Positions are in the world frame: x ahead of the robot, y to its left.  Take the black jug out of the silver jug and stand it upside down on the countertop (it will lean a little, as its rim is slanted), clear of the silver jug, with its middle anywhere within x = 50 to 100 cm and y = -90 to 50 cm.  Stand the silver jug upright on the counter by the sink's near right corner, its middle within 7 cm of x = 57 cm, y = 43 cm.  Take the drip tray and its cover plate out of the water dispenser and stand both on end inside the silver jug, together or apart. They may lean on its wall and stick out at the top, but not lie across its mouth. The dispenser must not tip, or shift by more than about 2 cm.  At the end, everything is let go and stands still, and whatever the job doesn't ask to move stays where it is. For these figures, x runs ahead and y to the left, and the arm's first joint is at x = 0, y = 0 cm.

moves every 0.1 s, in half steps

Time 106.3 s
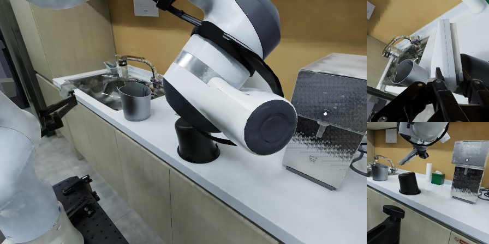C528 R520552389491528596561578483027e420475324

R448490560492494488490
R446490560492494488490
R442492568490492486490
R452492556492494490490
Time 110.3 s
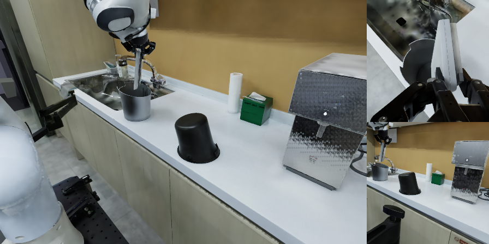C528 R453543486483572567598516507027e409476340

R478488576496498496490
R484490568496498498490
R486490562498500498490
R488490558498500500490
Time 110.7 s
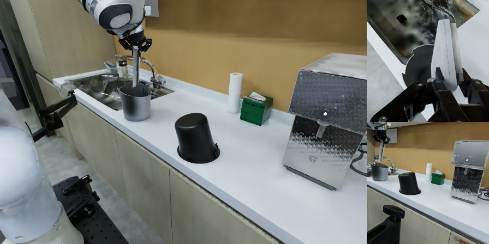C528 R449543493484575564599512510027e413476345

R490490550498502500490
R492490544
R494490540500502502490
R496490538
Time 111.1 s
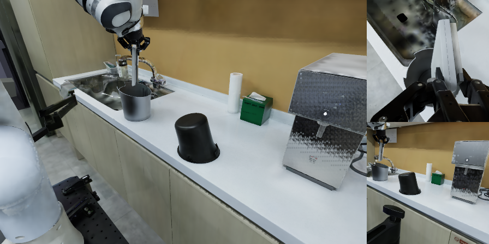C528 R447543497484576563599511512027e415476347

R496492536500502500490
R496492536
R496492532
R498492528
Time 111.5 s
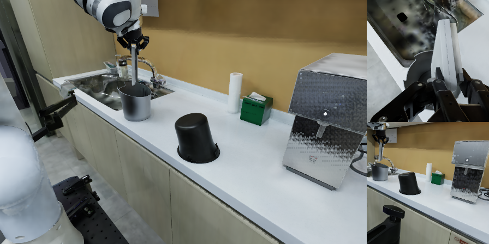C528 R446542500485577562599509513027e417477349

R502492522502506504490
R504492518502506504490
R504492518502506504490
R504492516502506504490
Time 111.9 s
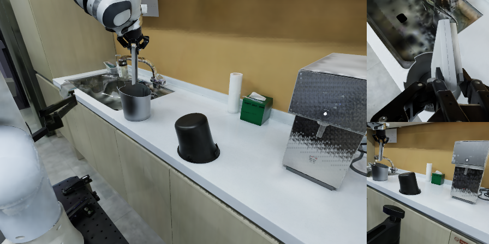C528 R446542501485577562599510512027e417477349

R502494514
R500498510
R500500506
hold
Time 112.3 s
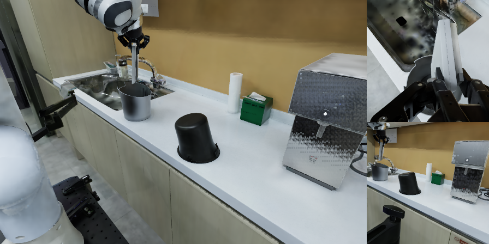C528 R446542502485576563599511510027e418477350

hold
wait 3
R502528498
R504558498
R506588498498498502490
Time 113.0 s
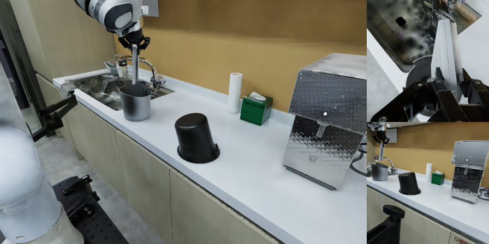C528 R446545503485576563599511510027e420478352

R506582496
R506586496
R506586496
R504594496504498502490
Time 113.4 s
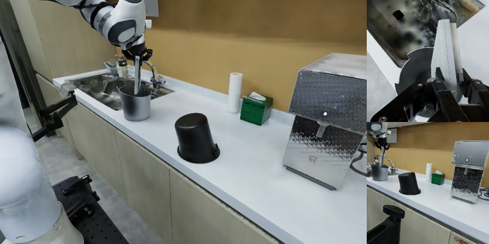C528 R448557503484577562599512510026e423479355

R502576494
R502580494
R504582494502498502490
R504588492
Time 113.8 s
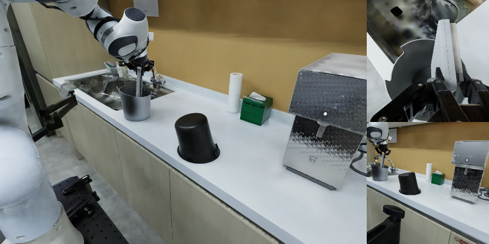C528 R449569504483576563599514510026e427481360

R504576492
R510568494500498504490
R512556494500498508490
R514548496500498508490
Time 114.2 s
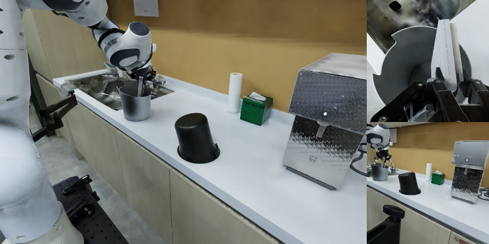C528 R450580503481576562598517509026e432483364

R516538496502498508490
R516530500502498508490
R514524502504496506490
R510518502504496506490
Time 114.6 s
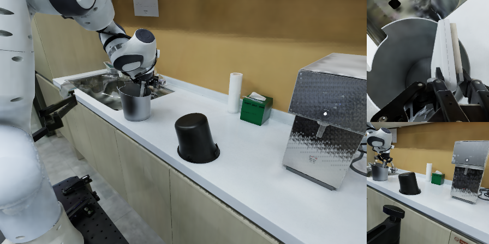C528 R452585503479576562598520509026e435485366

R508516502502496506490
R506516500502496506490
R506516500502496506490
R504512498502496506490
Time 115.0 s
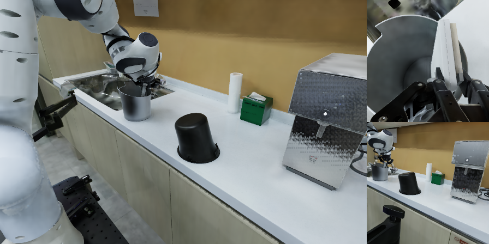C528 R453588503478576561597521509026e437486367

R502506498502496504490
R498502498504496504490
R496500496502496504490
R496500496
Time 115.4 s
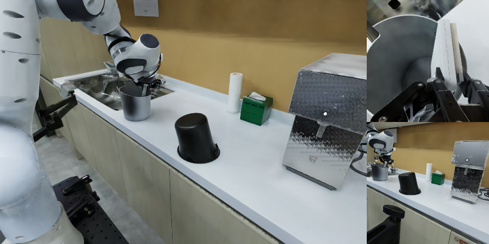C528 R454588504478575562597522508026e437487367

R498500494
R498500496
R498500496
R498500496
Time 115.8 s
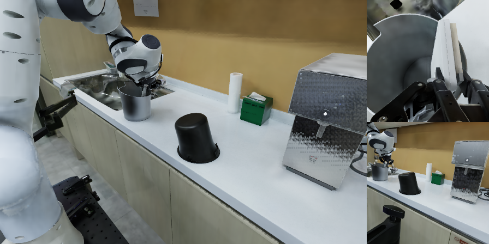C528 R454589503476575562597523510026e438487367

R496498498
hold
hold
hold
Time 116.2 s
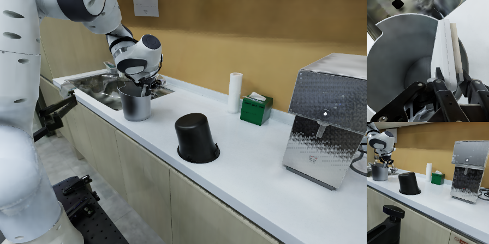C528 R453588503475575562597523511026e438487367

hold
hold
R502498498500500498519
R502498498500500498519
R502500498500500498519
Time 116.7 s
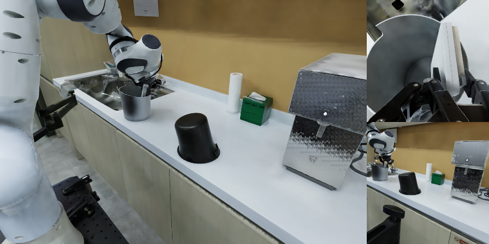C528 R453588504475574562597523511039e438487367

R500502498500500500511
R500504496
R500504496
R500504496
R500504496
R500504496
R500504496
R500504496
R500504496
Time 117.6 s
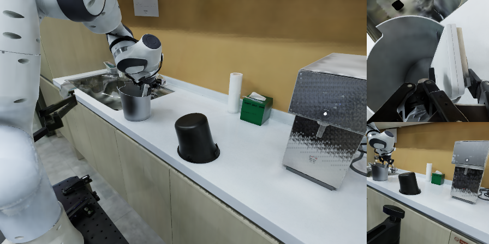C528 R453588504475574562597523511046e438487367

R504476484
R508446472
R512414462
R514392454
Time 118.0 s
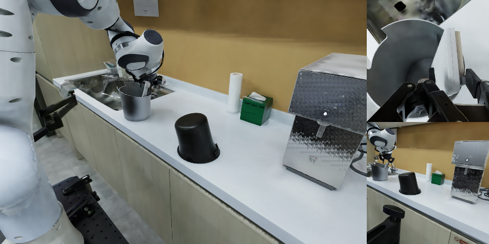C528 R455582502474574562596524512046e435484364

R514374450
R512368448
R506406460496506498500
R502448470496506498500
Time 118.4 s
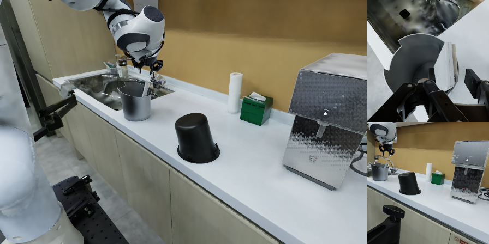C528 R456563497474573563597523513046e427479355

R500486480494504498500
R502506488494504500500
R504510492494504502500
R506506496496504502500
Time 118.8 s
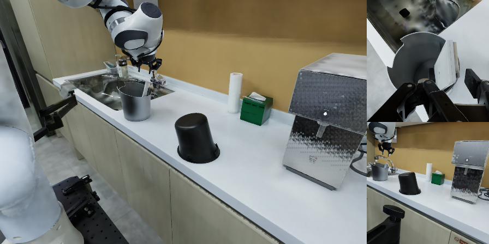C528 R456563495475574563597523512046e424478353

R506502498
hold
hold
hold
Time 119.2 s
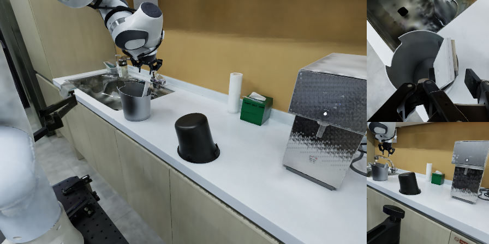C528 R457563494476575562597523510046e424478353

hold
hold
hold
hold
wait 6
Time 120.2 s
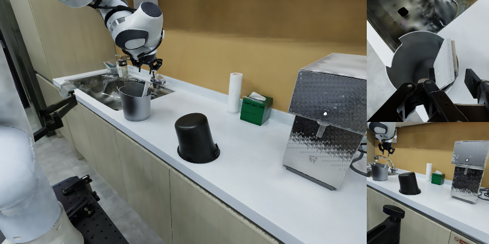C528 R456563495475574562597523510046e424478353

hold
hold
hold
hold
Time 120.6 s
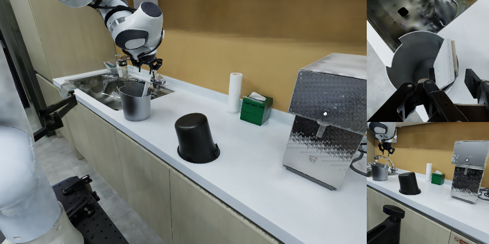C528 R456563495475574562597523510046e424478353

hold
hold
hold
hold
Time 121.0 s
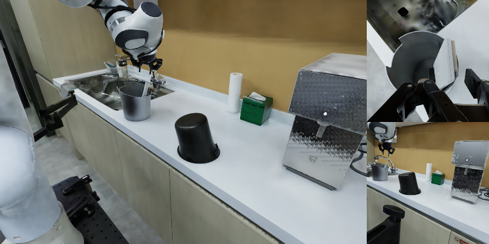C528 R456563495475574562597523510046e424478353

hold
hold
hold
hold
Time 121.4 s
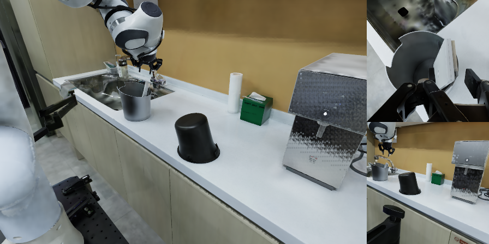C528 R456563495475574562597523510046e424478353

done
